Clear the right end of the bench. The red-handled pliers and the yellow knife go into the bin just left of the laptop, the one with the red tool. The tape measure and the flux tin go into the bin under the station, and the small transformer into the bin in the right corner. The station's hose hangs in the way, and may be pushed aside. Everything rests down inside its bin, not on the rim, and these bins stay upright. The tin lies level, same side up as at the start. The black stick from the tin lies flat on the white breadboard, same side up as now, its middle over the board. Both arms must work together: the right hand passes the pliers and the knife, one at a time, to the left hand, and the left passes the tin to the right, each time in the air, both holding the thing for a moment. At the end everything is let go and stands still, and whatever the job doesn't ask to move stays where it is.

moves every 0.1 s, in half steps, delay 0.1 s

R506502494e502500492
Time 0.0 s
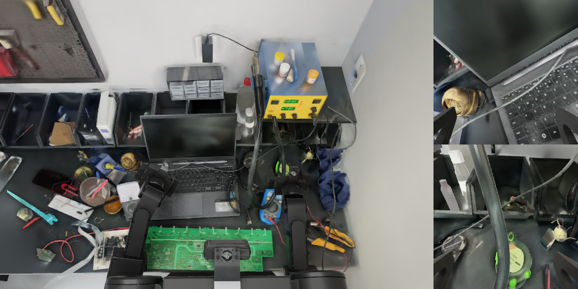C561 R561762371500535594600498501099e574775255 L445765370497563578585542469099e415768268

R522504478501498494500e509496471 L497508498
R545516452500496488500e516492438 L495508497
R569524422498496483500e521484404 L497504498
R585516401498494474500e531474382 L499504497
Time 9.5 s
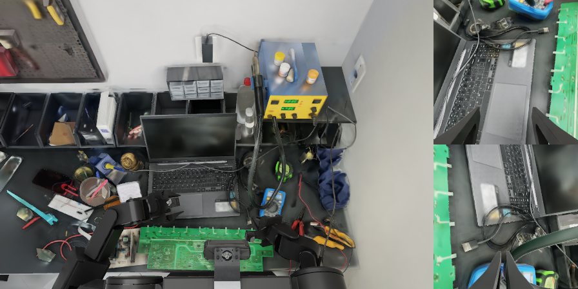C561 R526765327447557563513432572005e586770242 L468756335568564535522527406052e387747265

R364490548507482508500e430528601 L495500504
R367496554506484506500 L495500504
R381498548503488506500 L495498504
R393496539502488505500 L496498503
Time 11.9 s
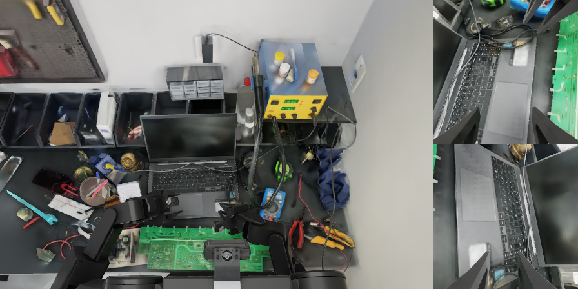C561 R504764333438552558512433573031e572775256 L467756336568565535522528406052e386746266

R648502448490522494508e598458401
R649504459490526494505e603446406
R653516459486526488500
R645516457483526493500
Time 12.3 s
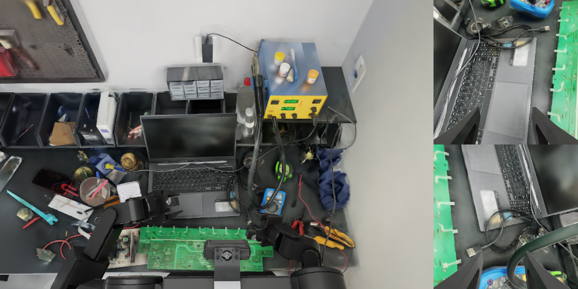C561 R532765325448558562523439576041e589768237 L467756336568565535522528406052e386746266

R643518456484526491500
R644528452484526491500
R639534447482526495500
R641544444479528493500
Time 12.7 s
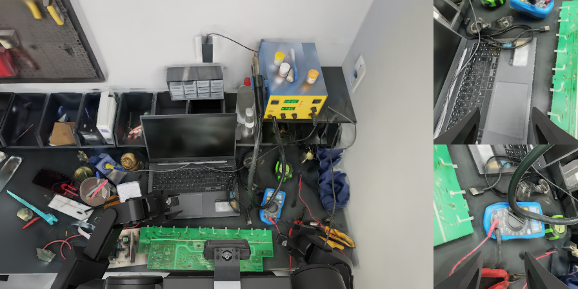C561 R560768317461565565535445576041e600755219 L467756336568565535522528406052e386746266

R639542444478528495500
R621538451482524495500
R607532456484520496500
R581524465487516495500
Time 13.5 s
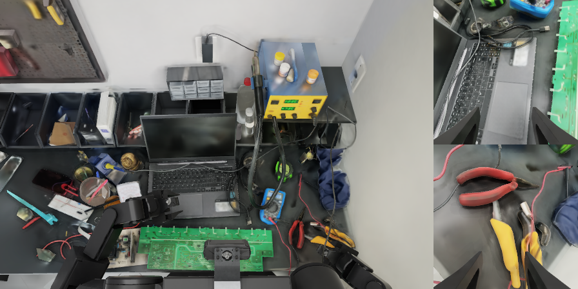C561 R592778304478576561552456573041e603740201 L467756336568565535522528406052e386746266

R508498493
R508500493
R508500493
R505500496
R504500497
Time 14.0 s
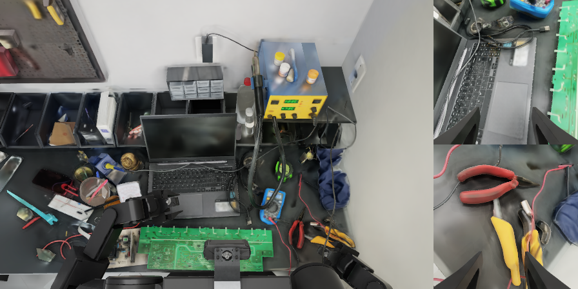C561 R593778303478576561552456574041e603739201 L467756336568565535522528406052e386746266

hold
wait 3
R503504504
R504510505500502500500
R503512506
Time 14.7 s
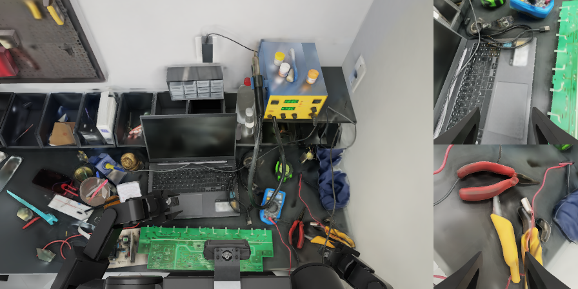C561 R594779303479577560551456574041e603739201 L467756336568565535522528406052e386746266

R500512509
R499512511501502503500
R496512511
R495512513501502503495
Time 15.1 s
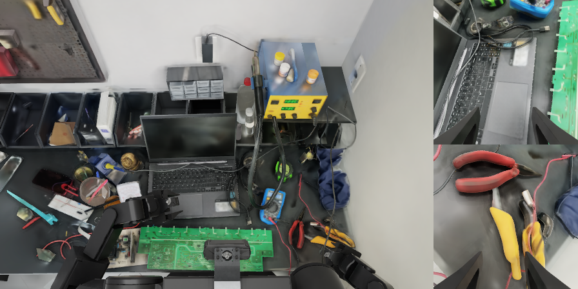C561 R596781303481578560552457574041e603739201 L467756336568565535522528406052e386746266

R495512513501504503495
R494510515
R495512513
R493514512
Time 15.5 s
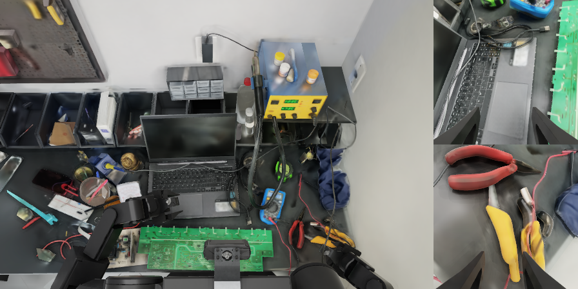C561 R597783304482578560552456573037e603740202 L467756336568565535522528406052e386746266

R493512512
R492512514
R495514513
R492512514
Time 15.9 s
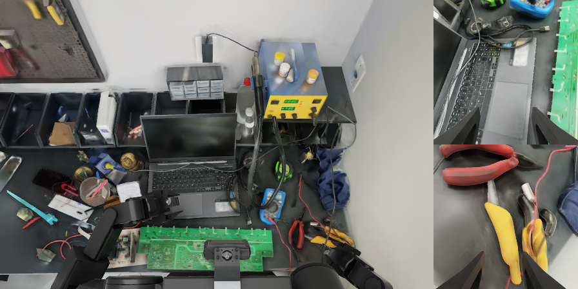C561 R598785305482578559552456573037e604741203 L467756336568565535522528406052e386746266

R493514512
R492514514
R493512512
R493512512
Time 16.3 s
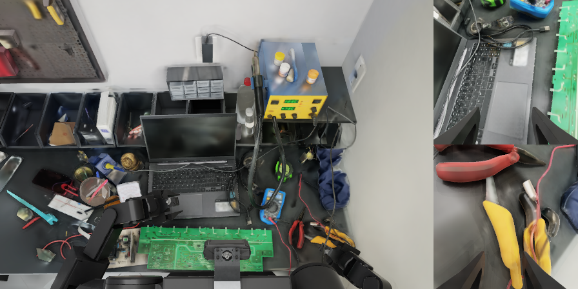C561 R599787306482578559553457573037e604742204 L467756336568565535522528406052e386746266

R494514515
R492514514
R494512515
R495512513
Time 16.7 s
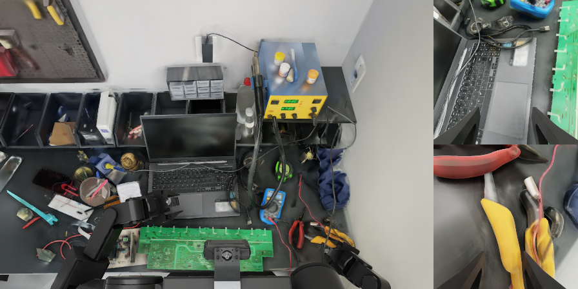C561 R599790307482578560553457573037e604743205 L467756336568565535522528406052e386746266

R493510512
R491508511
R490508513
R492508514
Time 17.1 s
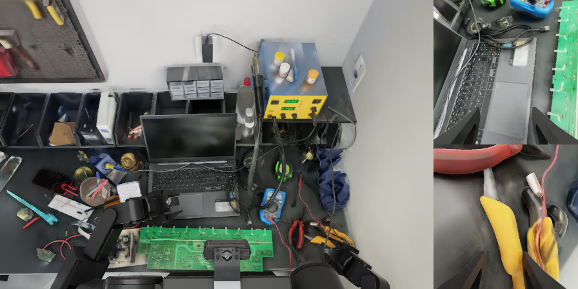C561 R600792307482578560553457573037e604743206 L467756336568565535522528406052e386746266

R491508511
R492508510
R491508509
R491504509
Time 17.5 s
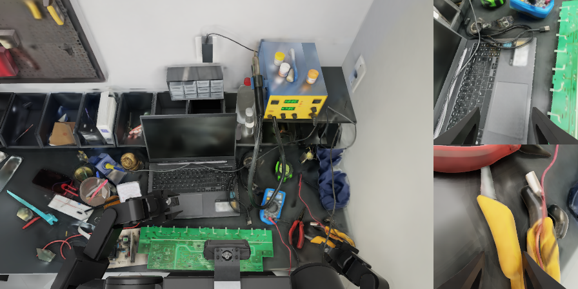C561 R600792308482578560553456573037e604743206 L467756336568565535522528406052e386746266

R500500500500500500500
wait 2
R496502503
R496502503500500500491
R496504503500500500491
R496502503502500501476
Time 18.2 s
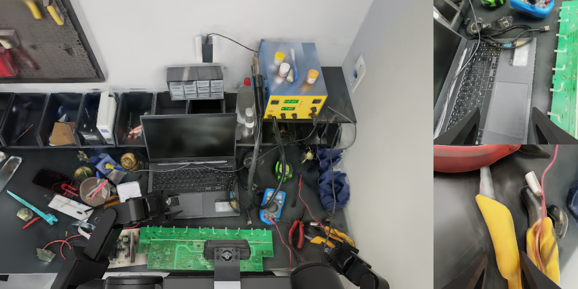C561 R600792308482578560553456573030e604743206 L467756336568565535522528406052e386746266

R497502501499500502481
R496502503499500502487
R496502503501500503487
R496502500501500503487
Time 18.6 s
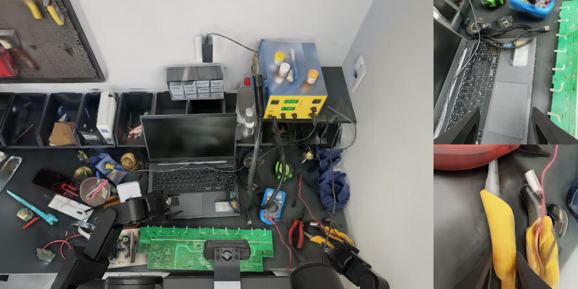C561 R600793308483578560553456572023e604743206 L467756336568565535522528406052e386746266

R498504499
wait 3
R509492496495500493490
R519482490493500484490
R517466486494498483490
R511452485497498485490
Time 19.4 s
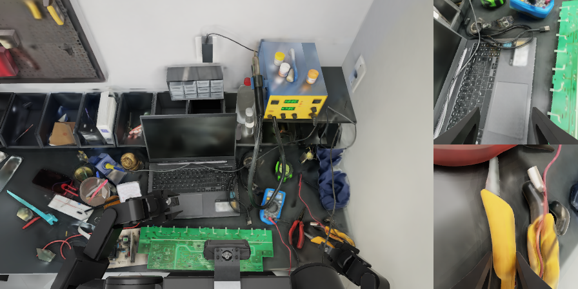C561 R601792307486581557552457574023e604743206 L467756336568565535522528406052e386746266

R488434480502496492490
R466418479507496499490
R446420486510492499490
R432428494512490500490
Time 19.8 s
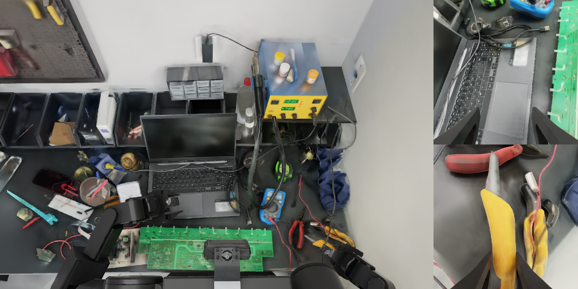C561 R599782302487583555551458575023e604740203 L467756336568565535522528406052e386746266

R398442519515482506490
R379452536518474508490
R357454555520468513490
R354450561522470514490
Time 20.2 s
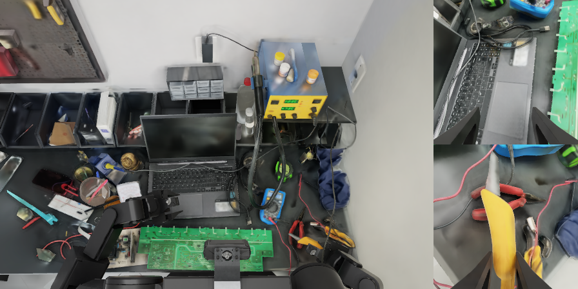C561 R581775306477579557544456578023e603743206 L467756336568565535522528406052e386746266

R354454556523468513490
R351454550523468513490
R351458545523468513490
R351460541524468511490
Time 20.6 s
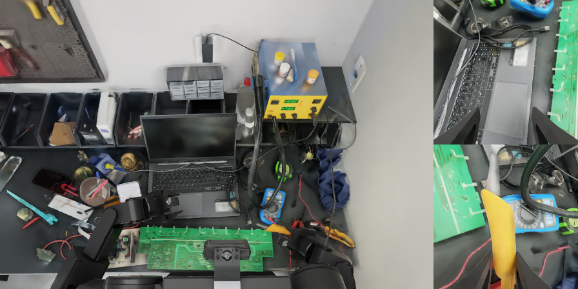C561 R554769316458569559531450581023e600757223 L467756336568565535522528406052e386746266

R353466537520470509490
R352466536519468511490
R357470544517472510490
R363478549514478508490
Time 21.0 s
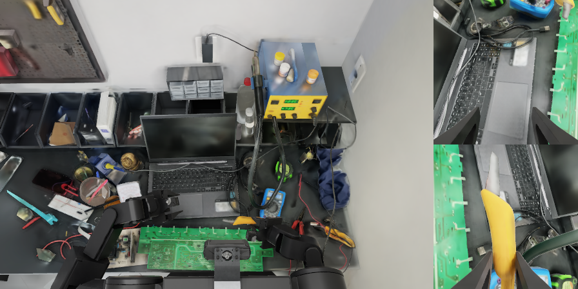C561 R525765324443560556516442580023e588769243 L467756336568565535522528406052e386746266

R363482556511482509490
R367486558510484508490
R383488554506488506490e437508593
R399490546504488505490e450500582
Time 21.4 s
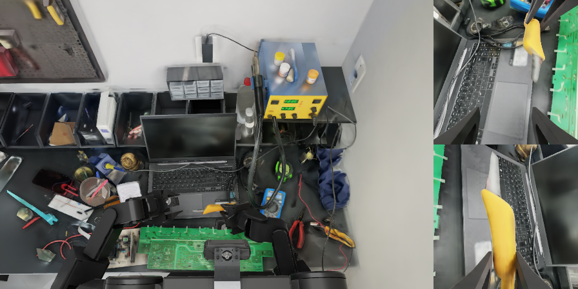C561 R499764335435555552509437577022e571776262 L467756336568565535522528406052e386746266

R427494537506490501490
R441492529503494504490
R469490515
R488488509
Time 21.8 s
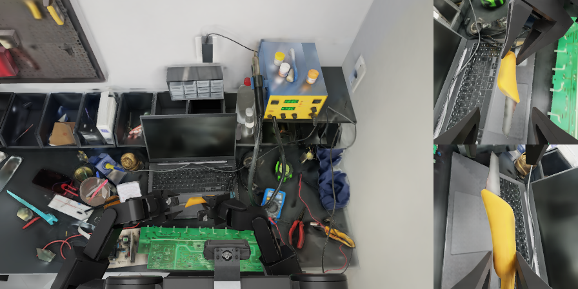C561 R485765341431554549505436577022e564776273 L467756336568565535522528406052e386746266

R500486504
R500486504
R500486504
R500486504
R500486504
R500488504
R500492504
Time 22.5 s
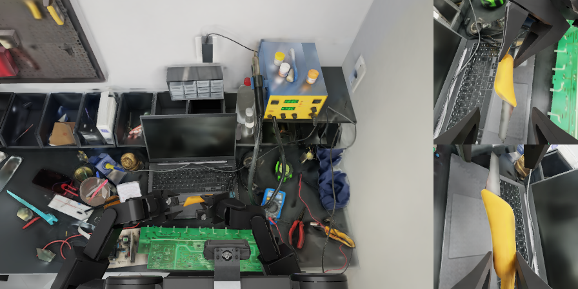C561 R484764342431554549505436577022e563775274 L467756336568565535522528406052e386746266

R501494503
R500496500
hold
L510510506
L521520512500502504500
L530528519500504504500
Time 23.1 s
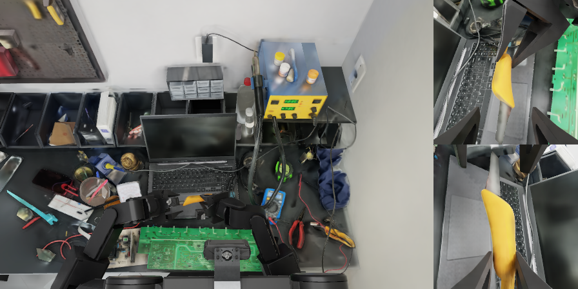C561 R484764342431553549505436577022e563775275 L468757336567566535521528406052e387747267

L540526522501504503500
L533524519
L529518514500504500500
L518512508
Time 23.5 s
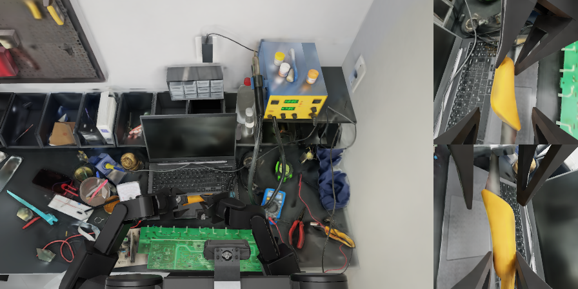C561 R484763342431553549505436577022e563775275 L473762339565568533518529406052e391750271

L511504509
L510502503
L510502503
L510502503
L510502503
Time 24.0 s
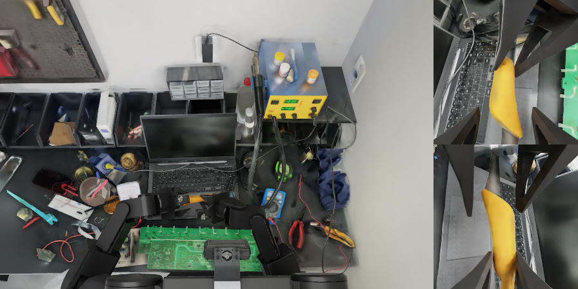C561 R484763342431553549505436577022e563775275 L473763340565569533517529406052e392751272

L506500501499500497460
L503500502500500500460
L502500501500500500474
L503498499500500500481
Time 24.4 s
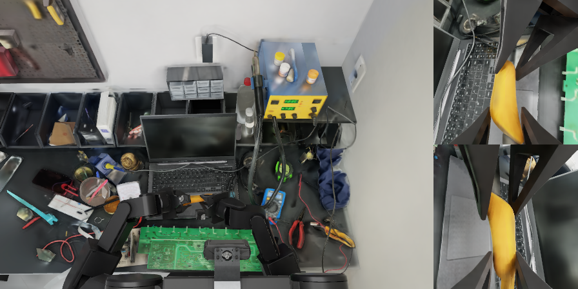C561 R484763342431553549505436577022e563775275 L474763341565568533517529406030e393751273

L503500499500500500482
L503500499500500500482
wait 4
R500500500500500500522
R500502500500500500522
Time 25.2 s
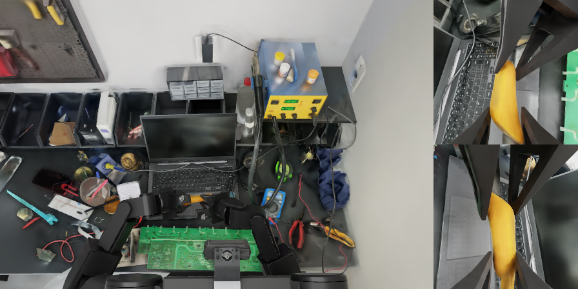C561 R484763342431553549505436577025e563775275 L474763341565568533517529406030e393752273

R500500500500500500517
L495498502
L495498502
L495498502
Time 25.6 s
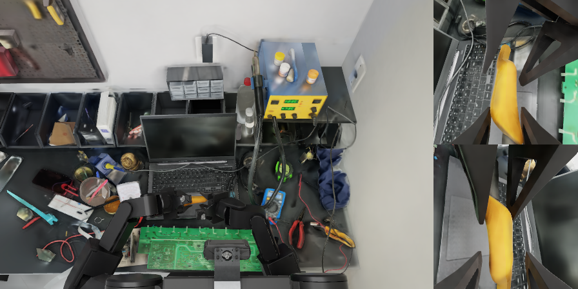C561 R484763342431553549505436576043e563775274 L475763340566568532517528406029e393751273

L496500500
R523496497 L475496504
R543488492 L455492507
R575490480498514503509 L421486518495490497490
R601502467493524505509 L400484527492480493490
R615518434485534510522 L390488533485466489490
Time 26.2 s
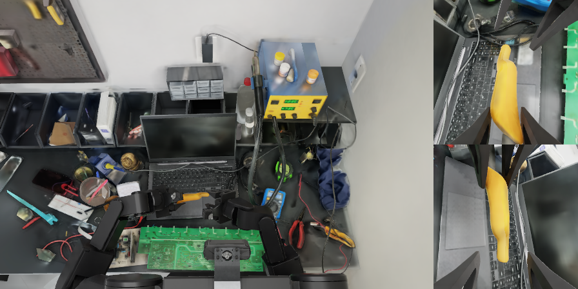C561 R492759340431550552511436576049e565775269 L467759343567566534520528406029e388747271

R623520424484544512518 L389492530477458483490
R617520421482546513525 L392498529477456483490
R610518433482546513517 L393496532479454484490
R601516451483546514509 L401498534484452487490
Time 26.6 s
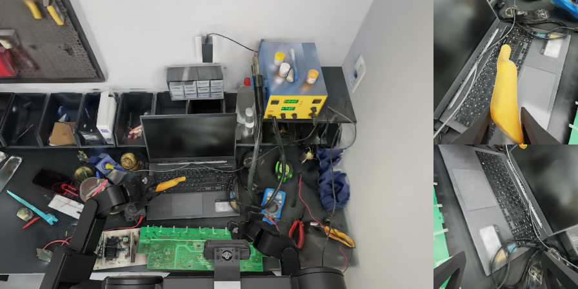C561 R515762328444550566541448575079e571774239 L447755350565562545548512413029e381741264

R595520457482546513500 L407502535490452490490
R585520467482544513500 L420506536493452492490
R577518472481546514500 L427508540495450493490
R574518477481546517500 L439512544499450493490
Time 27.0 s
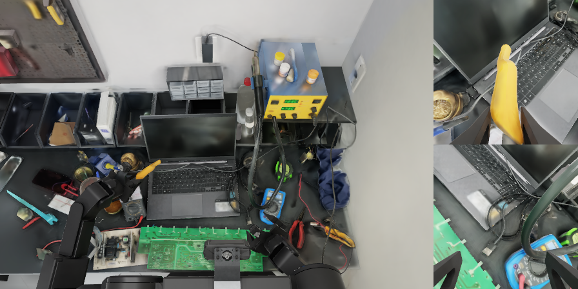C561 R533765322462554576569462562083e568767217 L429753360549560563577504436029e381741259

R574520477482546515500e473472446 L448516544499450493490
R573524479481546514500e478476458 L455516553499452493490
R567526478481544514500 L458512563503454495490
R564528483482546515500 L472508583505462496490
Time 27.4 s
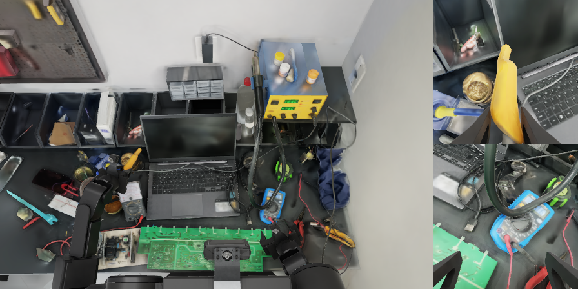C561 R548768319483560578590477538083e561763208 L416756370524560577595502469029e388749260

R560530483481546517500e472492484 L487514589505470496490
R558538482479546518500e483496493 L499520575500478496490
R548540483480540516500 L503522557498486495490
R526532490487524511500e501500498 L501512531499494497490e515506527
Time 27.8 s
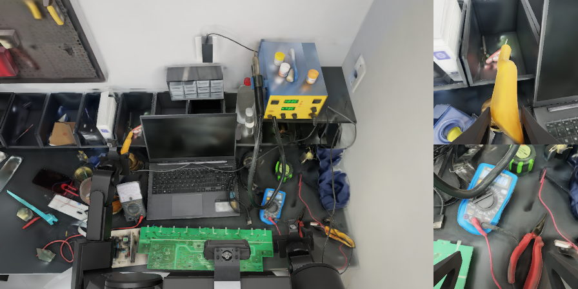C561 R561771317502567574599490507083e555762207 L412758386508557582599501490029e396755272

R525530496489524512500e504504505 L501508510
R533536493484528512500 L502504501
R531534499487528511500 L503504499
R525528500490524510500e510510515 L502504501
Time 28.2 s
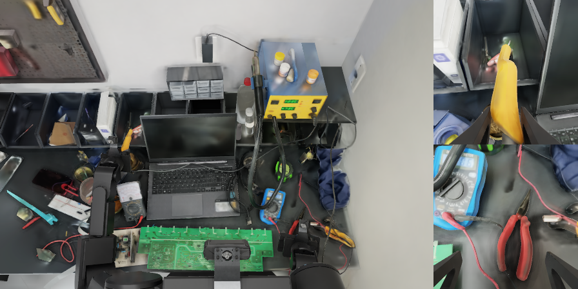C561 R568776315511574567599499486083e553763208 L412759389507557582600501492029e398755275

R515522497493514505500e526502503 L502502501
R501516498495496497500 L503502499
R497514496 L504502500
R500514496 L504500500
